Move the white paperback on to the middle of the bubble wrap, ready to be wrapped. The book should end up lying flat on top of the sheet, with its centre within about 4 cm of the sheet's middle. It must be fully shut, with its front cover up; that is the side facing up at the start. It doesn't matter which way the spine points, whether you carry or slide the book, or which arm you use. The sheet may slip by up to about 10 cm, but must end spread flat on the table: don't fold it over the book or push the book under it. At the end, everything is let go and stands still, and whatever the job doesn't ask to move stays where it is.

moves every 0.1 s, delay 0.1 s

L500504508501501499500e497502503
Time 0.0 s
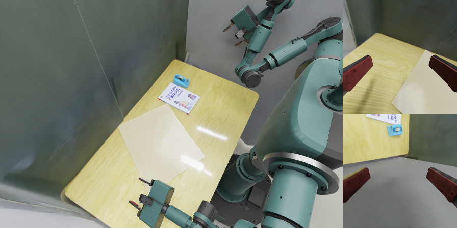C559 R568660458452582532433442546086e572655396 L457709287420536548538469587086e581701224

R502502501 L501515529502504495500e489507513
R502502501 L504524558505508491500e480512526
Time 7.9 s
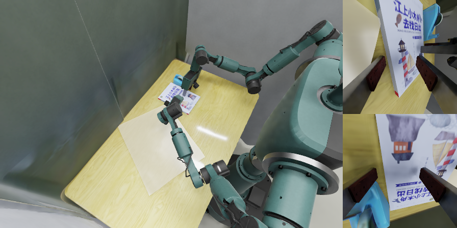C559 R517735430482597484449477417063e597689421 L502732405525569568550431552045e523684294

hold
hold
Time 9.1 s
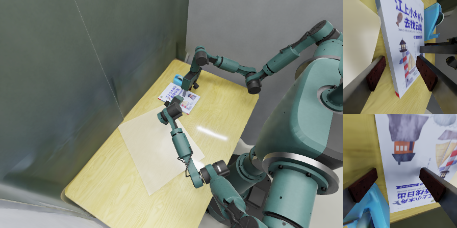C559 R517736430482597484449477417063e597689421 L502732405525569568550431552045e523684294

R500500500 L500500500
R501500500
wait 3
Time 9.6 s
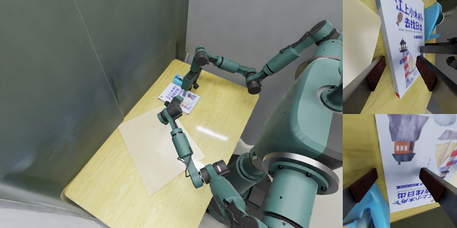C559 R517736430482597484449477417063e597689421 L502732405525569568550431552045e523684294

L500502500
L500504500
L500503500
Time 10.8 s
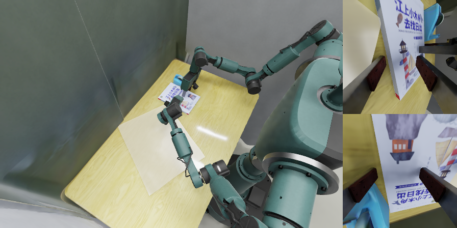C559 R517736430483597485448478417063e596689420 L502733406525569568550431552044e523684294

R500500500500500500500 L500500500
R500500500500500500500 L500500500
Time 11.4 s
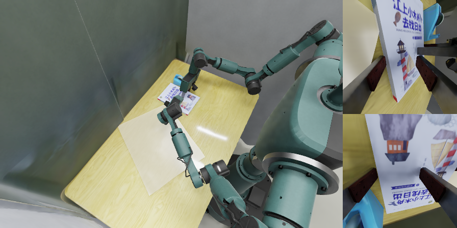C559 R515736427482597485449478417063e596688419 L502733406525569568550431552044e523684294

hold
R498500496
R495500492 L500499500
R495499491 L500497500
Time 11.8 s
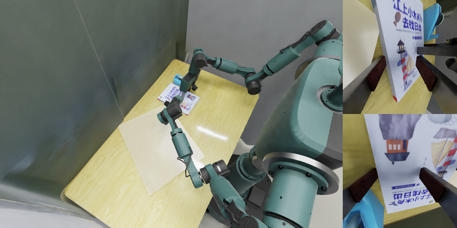C559 R515736427482597485448478417063e595688419 L502733406525569568550431552044e523684294

R495498492 L500496500
R495496492 L500493500
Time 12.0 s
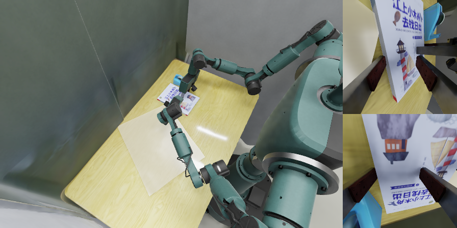C559 R514736426483598486448479417063e595688418 L502733405525570567551432553044e523684294

R496493493 L500491500
R497489491 L501488499
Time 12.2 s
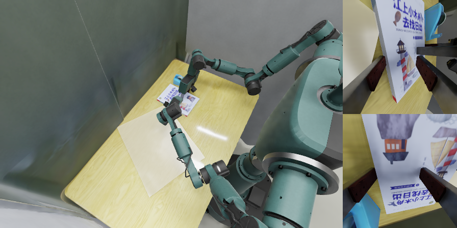C559 R514736425484598486447479418063e594687417 L501732404524571566551432553045e523684293

R497485490 L502484497
R494481484 L499481490
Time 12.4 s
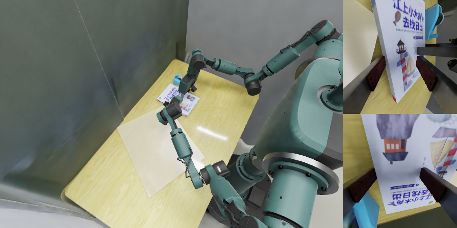C559 R514733424484598487447480418064e593687417 L501730403524571566551433554045e523685293

R491478478 L495478484
R490477475 L493479479
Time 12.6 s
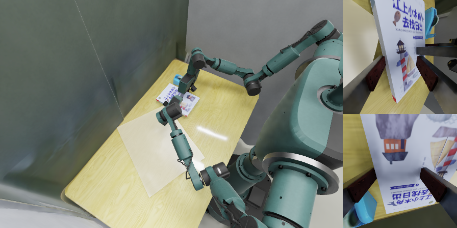C559 R513731422484598487447480418065e592686416 L501727401524571566551433554046e523686292

R489478473 L492479477
R490483477 L494484482
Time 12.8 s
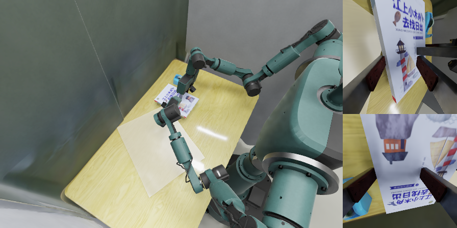C559 R511726417484598487447480418065e589684413 L499723396524571566551433554046e523687290

R493488482 L496489487
R496494490 L499493494
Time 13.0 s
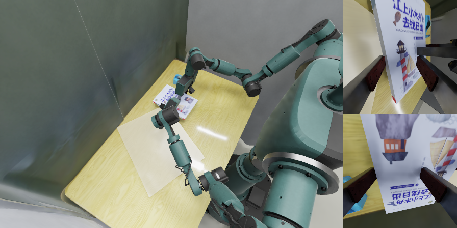C559 R509722412484598487447480418065e587681410 L497718391524571566551433554046e522689287

R498498496 L501497500
R499499498 L502498502
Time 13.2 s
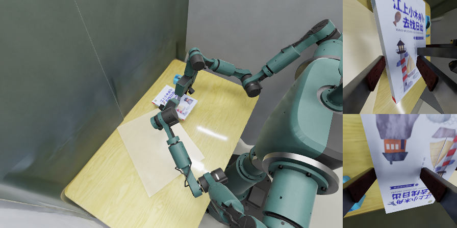C559 R509721410484598487447480418065e586681409 L496718390524571566551433554046e522689287

R499499497 L502498502
R499499497 L502498502
R498499498 L502497502
R498499497 L502497502
R499499497 L502498502
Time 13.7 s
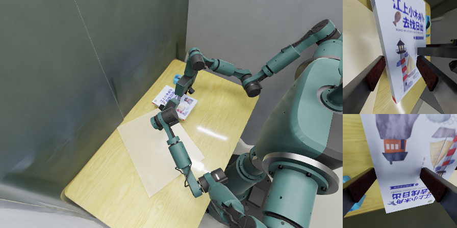C559 R509721410484598487447480418065e586681410 L496718390524571566550433554046e522689287

R499499498 L502498502
R499499498 L501498502
R499499497 L502498502
R498499497 L502498502
R498499498 L501498502
R499499498 L502497502
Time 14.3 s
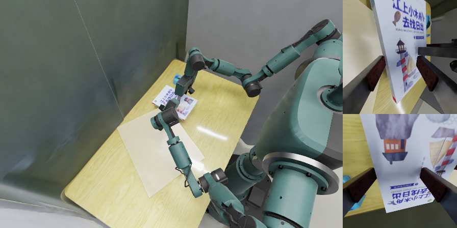C559 R509721410484598487447480417065e586681409 L496718389524571566550433554046e522690287

R499499497 L502497502
R498499497 L501498502
R499499498 L502498502
R499500498 L502498502
R499500497 L502498502
R499499497 L502497502
R496499492498500501500 L499498496
R494498486497500502500 L497498491
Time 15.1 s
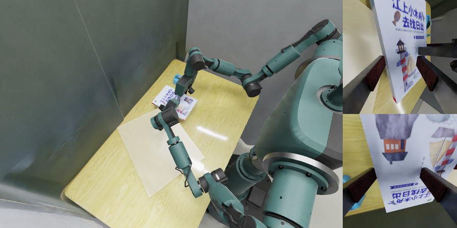C559 R508720410484598487447480417065e586681409 L496718389524571566550433554046e522690286

R494498485497499502500 L497499489
R494499485 L497498489
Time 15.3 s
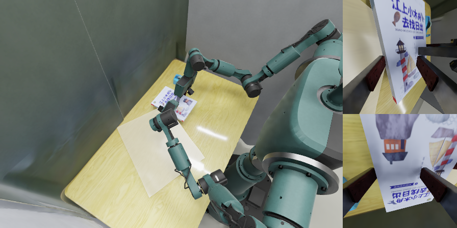C559 R507720408483597485447478418065e586680409 L495718387524571566551433554046e522690285

R494499484498500501500 L497499489
R494498485497500502500 L497499489
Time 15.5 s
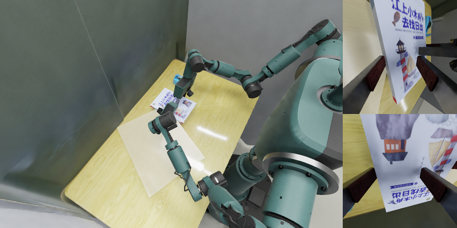C559 R506720405482597484448477418065e586680407 L494718384524571566551433554046e521692283

R494498485497499502500 L497498489
R495499488 L498499493
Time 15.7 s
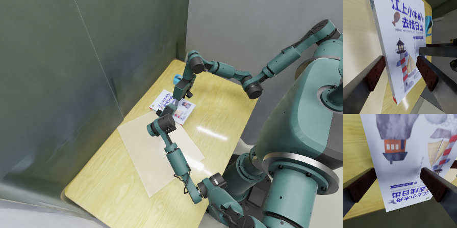C559 R505720402481597482448475418065e586680406 L493718381524571566550433554046e521692282

R495499489498500501500 L498499493
R495499486498500502500 L497498490
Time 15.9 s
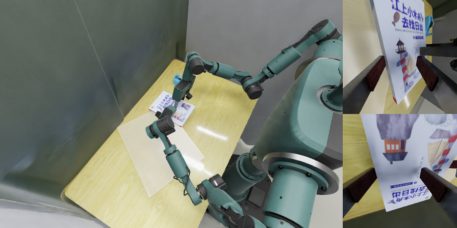C559 R504720400481596481448474418065e585680405 L492718379524571566550433554046e521693280

R494498485498499502500 L497499489
R494499485498499502500 L497500489
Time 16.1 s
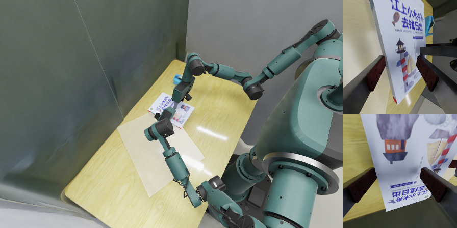C559 R503720397480596480449472419065e585680404 L491718376524571566550433554046e521694279

R494499485498500502500 L497500489
R494499484497500501500 L497499489
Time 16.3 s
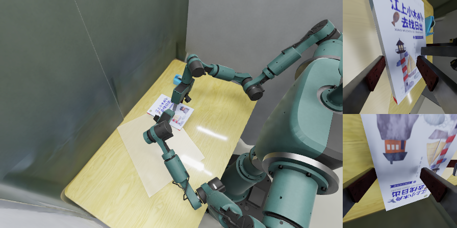C559 R502720395478595479449471419065e585680402 L490718374524571566550433554046e520695277

R494498484497499501500 L497499489
R495498489 L498499493
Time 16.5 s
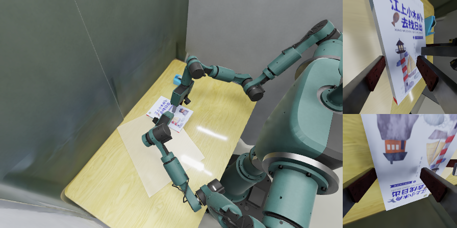C559 R501720392478595478449469419065e585679401 L489719371524571566550433554046e520695275

R495499489498500502500 L498500493
R495499486498500502500 L497500491
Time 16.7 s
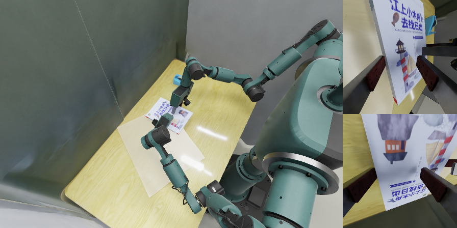C559 R500720390478595477450468419065e585679400 L488719369524571566550433554046e520696274

R494500485498500502500 L497500489
R494500485497499502500 L497500489
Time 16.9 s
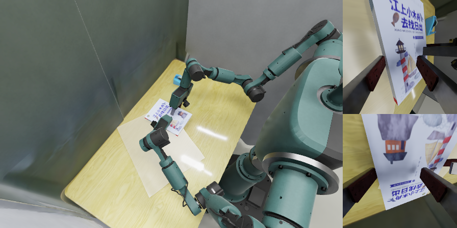C559 R499720387476594476450467420065e585679399 L487719366524571566550433554046e520696273

R494499485497499501500 L497500489
R494499485498500501500 L497500489
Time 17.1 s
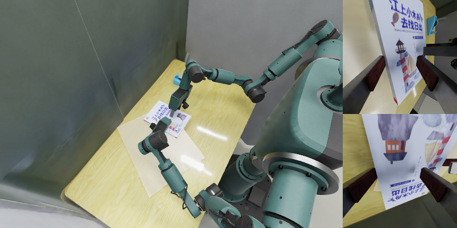C559 R498721385476593474451465420065e585679398 L486719363524571566550433554046e519697271

R495500484498500502500 L497500489
R496499489 L499500494
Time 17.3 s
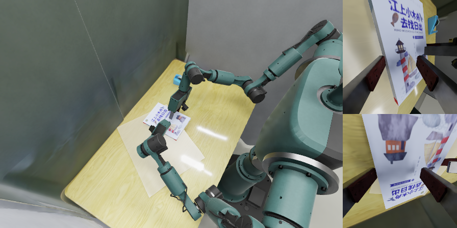C559 R498721383476593473451464420065e584678397 L485720361524571566550433554046e519698269

R496500489498500501500 L499500494
R495501486497500501500 L497500491
